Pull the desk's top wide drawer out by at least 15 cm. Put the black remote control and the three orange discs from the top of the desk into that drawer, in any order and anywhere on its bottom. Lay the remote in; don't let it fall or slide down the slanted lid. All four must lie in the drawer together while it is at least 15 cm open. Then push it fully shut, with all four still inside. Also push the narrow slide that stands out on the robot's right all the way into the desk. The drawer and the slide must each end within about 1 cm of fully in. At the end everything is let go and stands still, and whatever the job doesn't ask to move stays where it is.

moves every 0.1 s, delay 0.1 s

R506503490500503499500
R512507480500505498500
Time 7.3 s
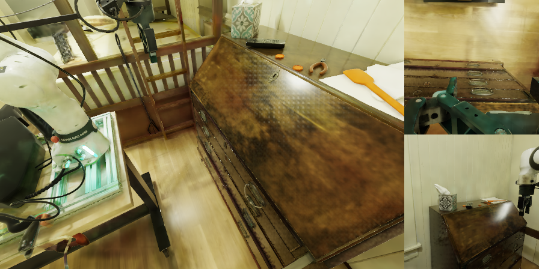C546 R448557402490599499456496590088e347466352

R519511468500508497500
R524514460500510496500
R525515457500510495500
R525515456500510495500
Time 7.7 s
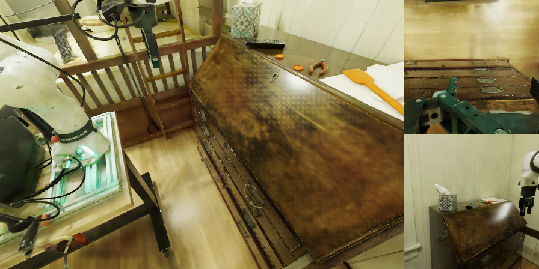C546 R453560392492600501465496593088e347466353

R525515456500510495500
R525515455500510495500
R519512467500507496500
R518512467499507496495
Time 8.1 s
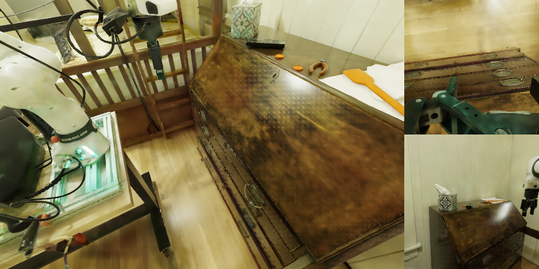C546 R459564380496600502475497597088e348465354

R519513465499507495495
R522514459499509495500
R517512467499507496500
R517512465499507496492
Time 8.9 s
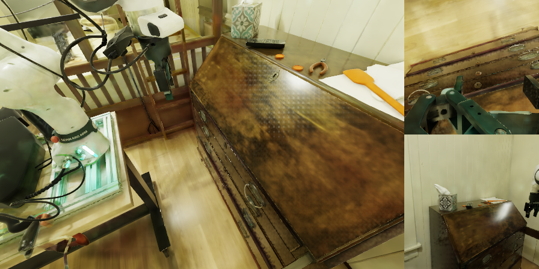C546 R468570363503600502491498600075e353464355

R516513463499509496493
R518515457499510495493
R514512466499508496500
R514514464499508496492
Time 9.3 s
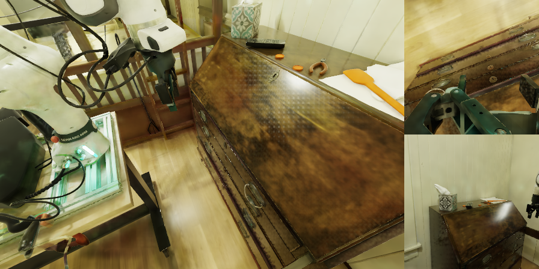C546 R473574351507600502502498600068e357463356

R514514462499509495492
R516516456499511495494
R512512465499508496500
R512513463499509496492
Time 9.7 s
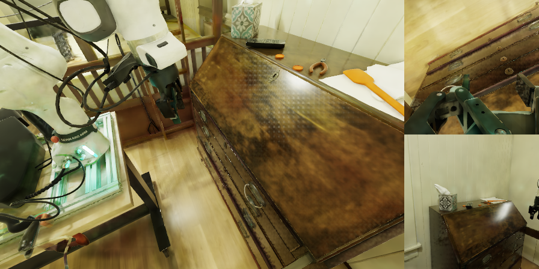C546 R476578342510599501510498599060e361462356

R514513462499510496492
R516515456499512495493
R513511465500509496500
R513512464500510496491
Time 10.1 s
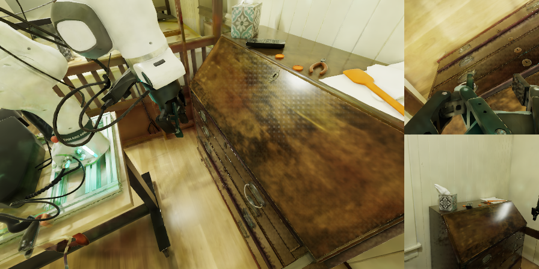C546 R479582332514599500519498598052e366462355

R514513462500511495491
R516515456500513495494
R513512465500510496500
R512513463500510496491
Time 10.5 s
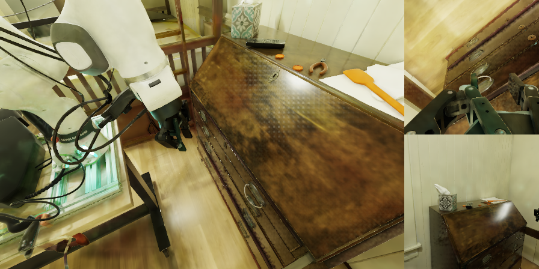C546 R481586322518598498530496595043e372462355

R512513460500510495491
R512515454500512495494
R510512462499509496500
R509513460499509496491
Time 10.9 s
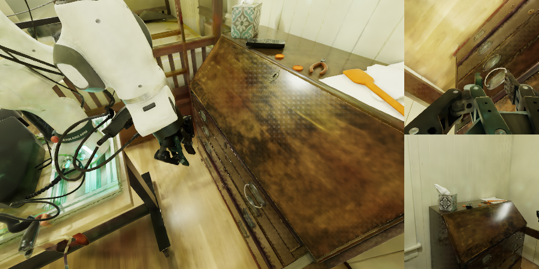C546 R483591310522598496542494590033e380463354

R510514459499510495491
R509516453499512494494
R507513462499509496500
R506514459498509496490
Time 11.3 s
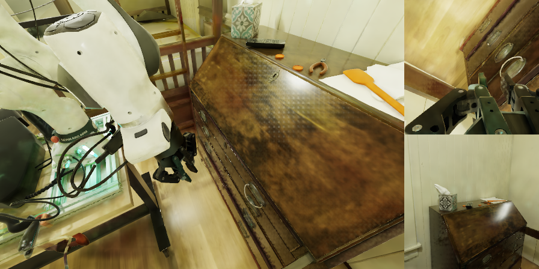C546 R484595300526597494552491585024e387464353

R506515457498511496490
R505517451498513495493
R504513460498509497500
R503514459498509497491
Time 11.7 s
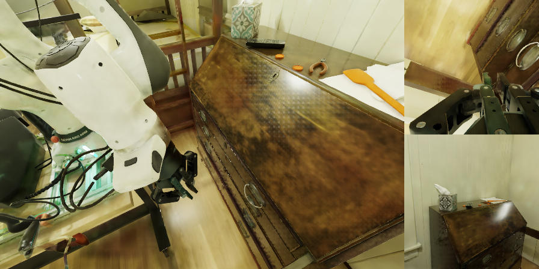C546 R484599290528595491562489578014e396466352

R503515458498511496491
R502517453498513494494
R502514462498509496500
R501516461498509496495
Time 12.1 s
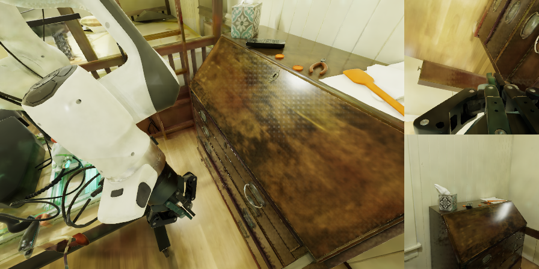C546 R483603280531594488569486571005e402469350

R501516459498511495495
R499517454498513494500
R500514463498510496500
R498514463498509496500
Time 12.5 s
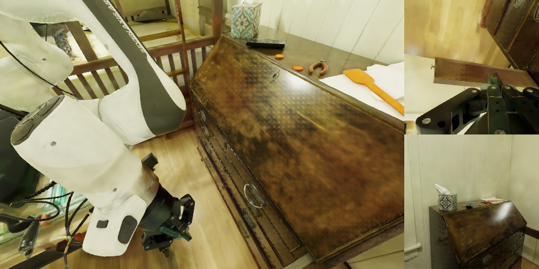C546 R481608269533593484577482561000e409473346

R499512466498509496500
R499511468498509496500
R499510470498508496500
R499509473498507497500
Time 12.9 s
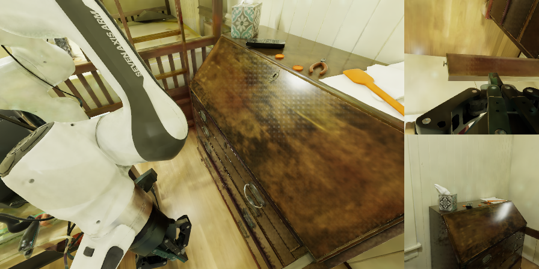C546 R479612261535592481582480553000e413476342

R501506480498504498500
R502504483498503498500
R502503486498503498500
R502502486498503498500
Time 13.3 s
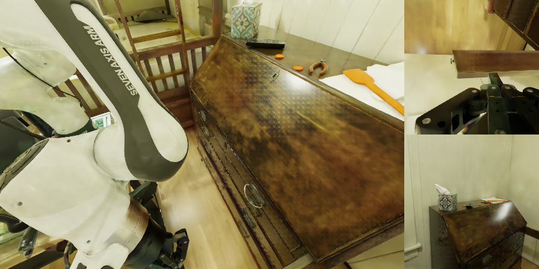C546 R479614257535591480584478549000e415479340

R500502485498503498500
R500502485498503498500
R500502485498503498500
R500502487498502499500
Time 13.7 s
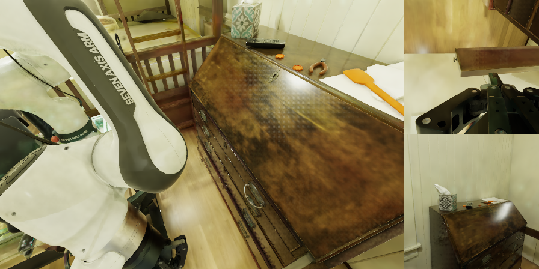C546 R478615254536591479586477546000e416480338

R501501490
R502500492
R503499494
R503498495
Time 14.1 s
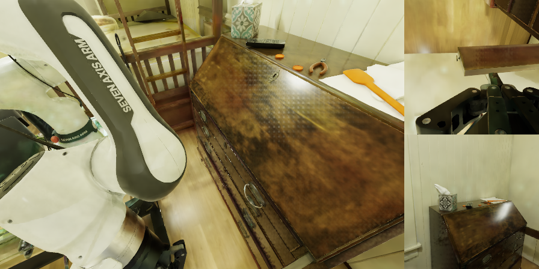C546 R477616253536591478586477545000e416480337

R503498495
R503498495
R502498495
R501499496
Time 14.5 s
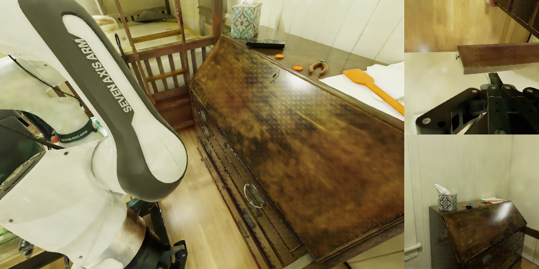C546 R478616252536590477586477545000e416481337

R500499498
hold
hold
hold
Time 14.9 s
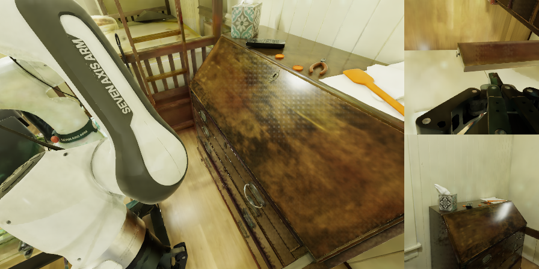C546 R478615251536590477586477546000e416481336

R498508491
R496517482
R494526471
R493533465
R494537462
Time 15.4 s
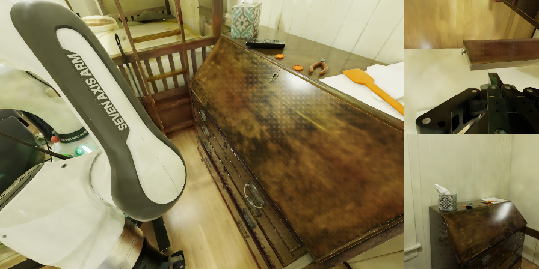C546 R476620245535590475587479545000e419485333

R499529473
R501529474
R503530474
R504533472501498498500
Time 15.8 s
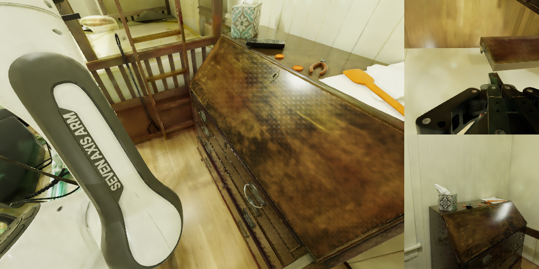C546 R473629237534591475587479545000e423493326

R505540477501498498500
R506546482
R508540489
R516533497
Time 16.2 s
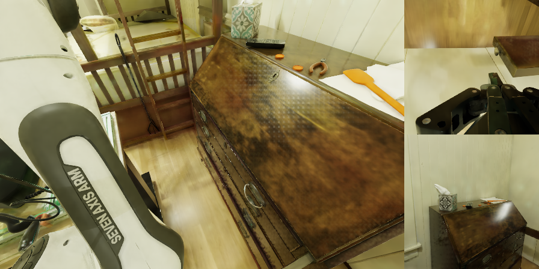C546 R472641231535591475587479545000e426501320

R524525502
R529513505
R529505506
R531500508501499498500
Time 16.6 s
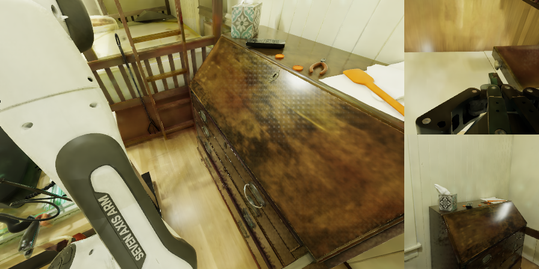C546 R477647233536590477586478546000e429507318

R533498510502500497500
R539498513504500495500
R547498517506499493500
R552497519508498492500
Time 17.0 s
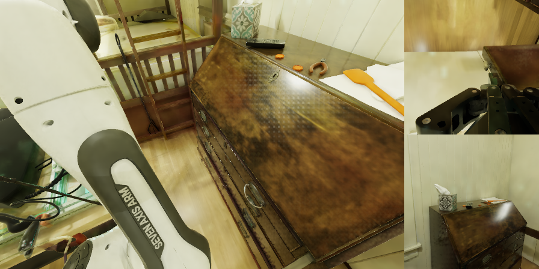C546 R486648235539590478585475546000e430509319

R557497522509497491500
R560497523510496491500
R559497523510496491500
R560497523511496490500
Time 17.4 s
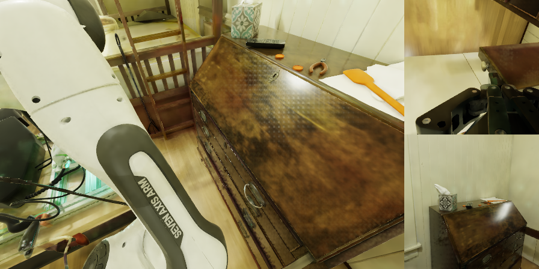C546 R498648240546587484582465546000e432511319

R560497524511496490500
R559497523511496490500
R559497523511495491500
R560496524511495491500
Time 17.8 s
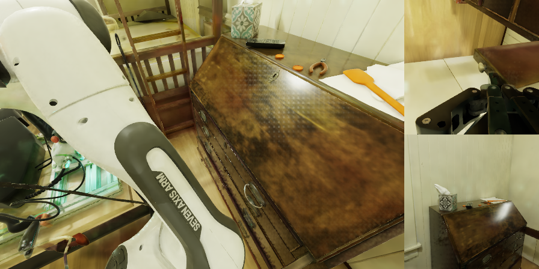C546 R510648245553584491578456545000e433514319

R559496523511495491500
R559496524511496491500
R559496524511495490500
R558496523511495491500
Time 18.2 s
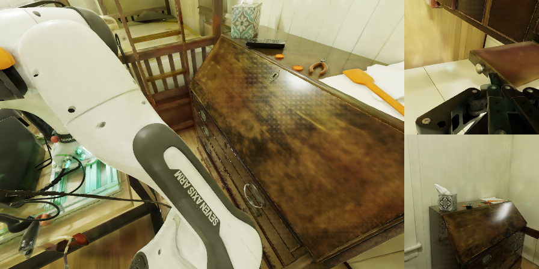C546 R524647251560580499572447544000e435519319

R558496523511495491500
R559496523511495491500
R557496523511495491500
R544497518509496493500
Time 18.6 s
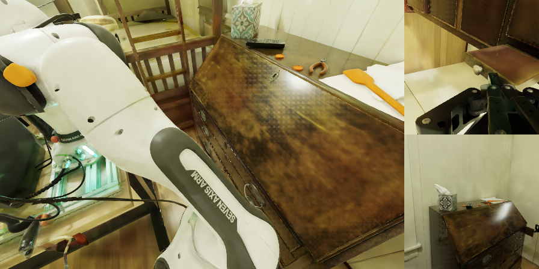C546 R538647256566575507566437542000e437525318

R539497517508496494500
R535497516507496495500
R533496516507496496500
R531496516507496496500
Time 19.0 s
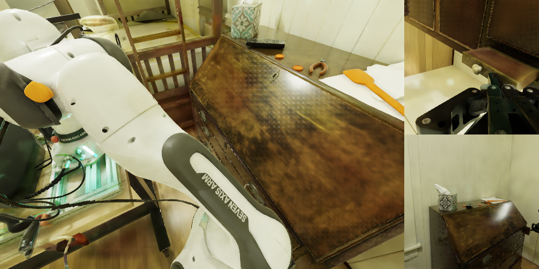C546 R547647259571570511561432540000e438531318

R524497514506497498500
R521497514505497499500
R519497514505497500500
R519497515504497500500
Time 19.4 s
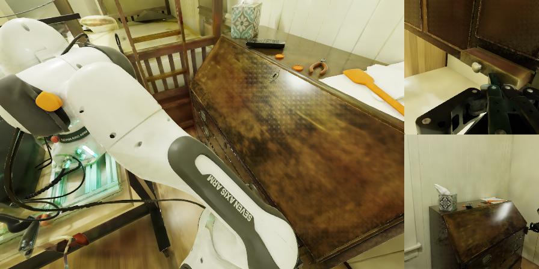C546 R552647260573568513559429539000e438535318

R516497515504497500500
R516498515504497501500
R517498516504497501500
R518498516503497501500
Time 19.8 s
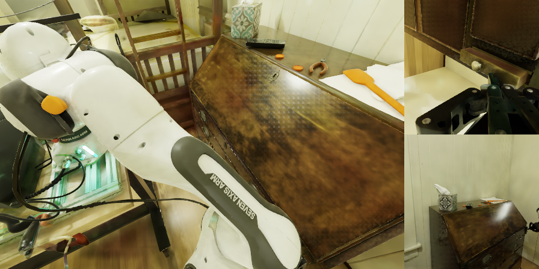C546 R554647261573567513558428538000e439537318

R516498516503497501500
R513498515503497501500
R510498514503497502500
R509498513503497502500
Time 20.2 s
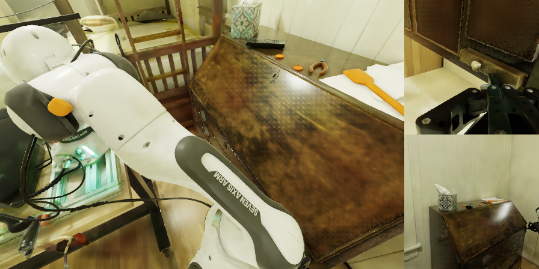C546 R556647261574566514558428538000e439538318

R508498513503497502500
R508498513503497502500
R507498512503497501500
R505499510502498501500
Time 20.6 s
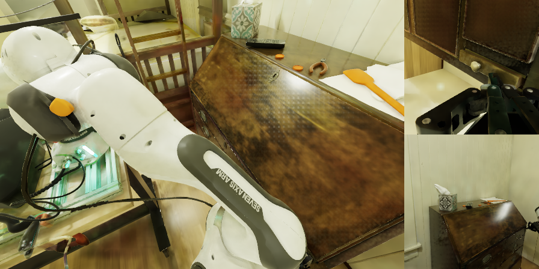C546 R557646263573567515558428538000e439539319

R502501507
R502501507
R502501506
R502501506
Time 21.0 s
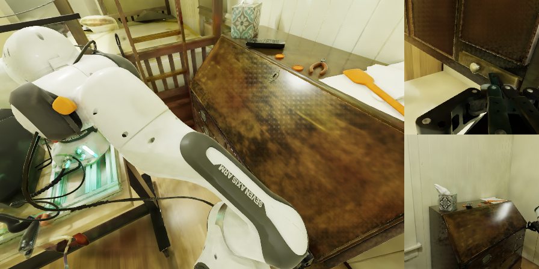C546 R558646263572568516559428538000e440539319

R502501506
R502501506
R502501506
R502501506
R502501506
R502501506
R490499511
R478498515
R466497524502499501500
R456494529501499502500
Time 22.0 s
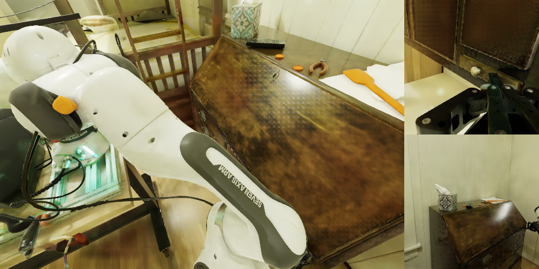C546 R557647265572567517559428537000e440537319

R447490530500500504500
R453488523500500503500
R453489528500501505514
R454492532499502506508
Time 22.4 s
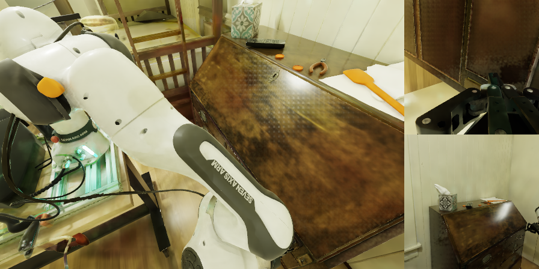C546 R550647273570568520560428536002e439529321

R452495537499502508505
R457496530498502507500
R457497532497502508506
R458497533497502509505
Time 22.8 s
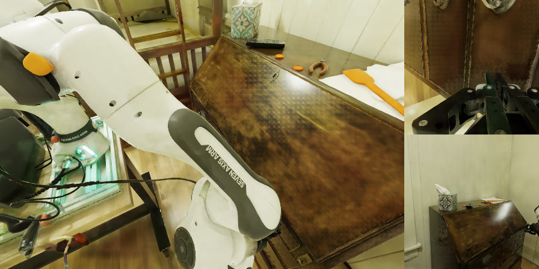C546 R544647283567571523563430534009e438520323

R456498537497502510500
R460497530497502509500
R460496530498503509505
R461495527498503508505
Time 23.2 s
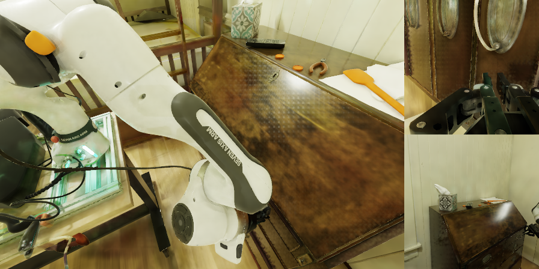C546 R538649295562575524567434534015e438515327

R462496524498504508500
R463496521498504508500
R466495517498504507500
R470494510497503506500
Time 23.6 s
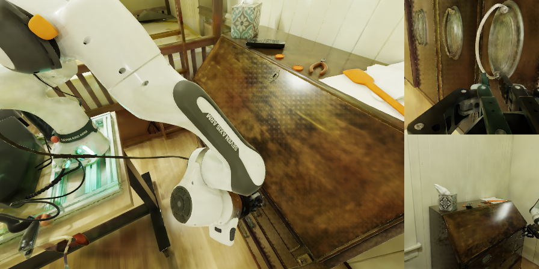C546 R534649303558578525571437533019e438511330

R472494507497503505500
R473494505497503505500
R474495504497503505500
R474495504497503505500
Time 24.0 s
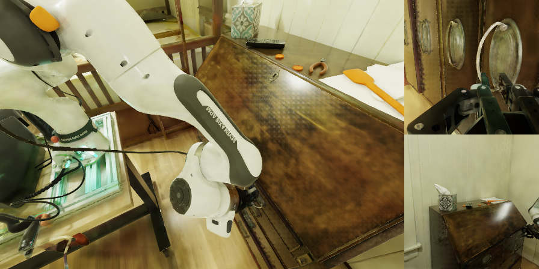C546 R531649307555579526572439532019e438509332

R475495505497503505500
R475495505497503505500
R475495504497503504500
R476495501496503504500
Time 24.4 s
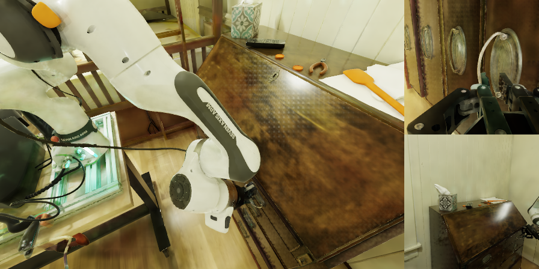C546 R530650310554580526574440531019e438508333

R477495498496503503500
R479494496496503503500
R480494495496503503500
R480494495496503503500
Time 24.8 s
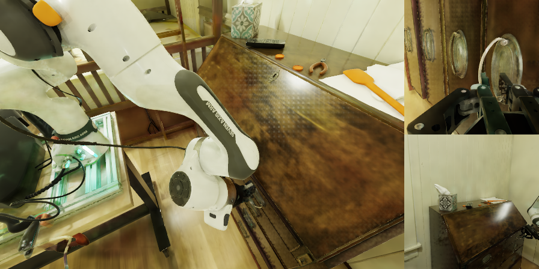C546 R529650311554580526574441531019e438507334

R480494495496503503500
R481495497497502502500
R484497499
R488500500
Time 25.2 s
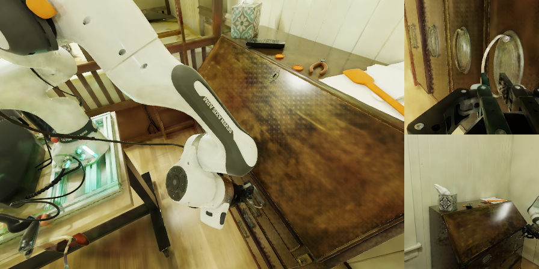C546 R527648309553582522576443531019e437505334

R493502500
R498503499
R501503499
R503502499
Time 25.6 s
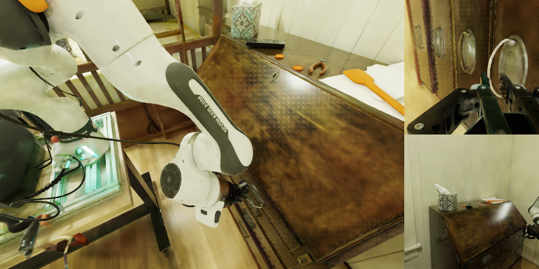C546 R523648310552583522576444531019e436503334

R504502500
R504502500
R504502499
R503502499
R503502498
R503502498
R503502499
R502503499
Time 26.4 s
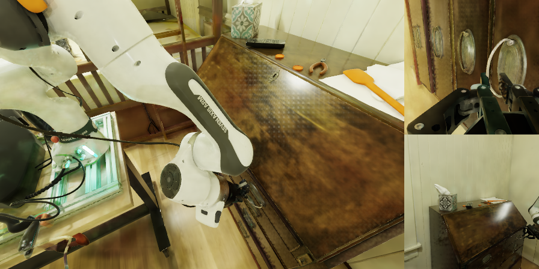C546 R524647310552582522576443532019e436503334

R501503499
R500503500
hold
hold
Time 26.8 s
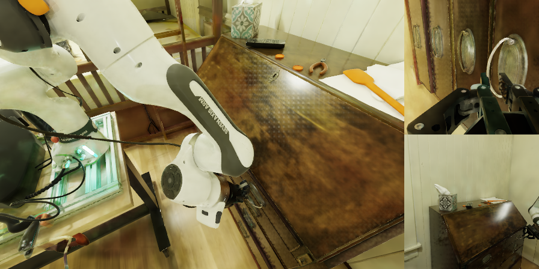C546 R524648310552582522576443532019e436504334

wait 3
R504504501
R508509503
R511513504
R513517506
